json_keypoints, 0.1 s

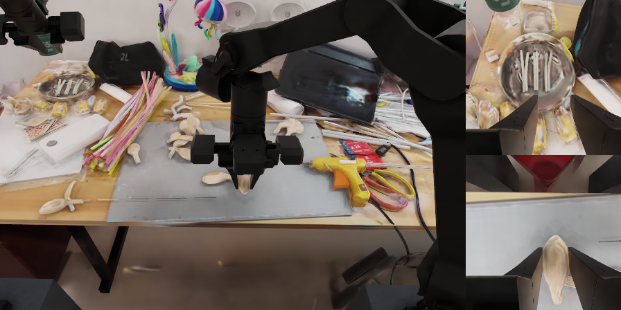R 237 -55 40, -21 0 -98, -2 100 0, 22. L 544 395 145, 49 9 -87, 19 -98 0, 28. Camera -122 -27 456, 72 -1 -69, 1 -100 2
{"right": {"points": [262.1, -54.5, 157.2, 237.5, -76.0, 39.8, 236.5, -33.9, 39.9]}, "left": {"points": [485.3, 383.3, 249.1, 548.8, 371.1, 145.2, 539.6, 418.3, 145.1]}}

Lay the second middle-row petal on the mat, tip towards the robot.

{"right": {"points": [249.6, -57.1, 155.1, 222.1, -79.8, 38.7, 219.0, -39.0, 38.7]}, "left": {"points": [485.2, 383.2, 249.1, 548.8, 371.0, 145.3, 539.7, 418.1, 145.3]}}
